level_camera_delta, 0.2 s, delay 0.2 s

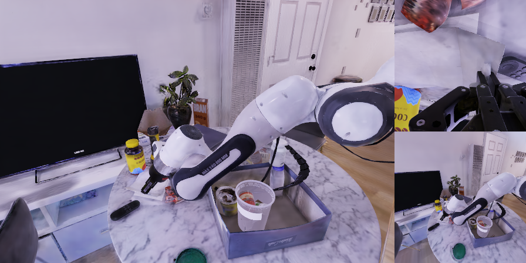R -219 538 586, -56 81 19, -31 0 -95, 8. Camera 591, -2 45 89, 100 3 0

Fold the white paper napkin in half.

R513444530499505498492
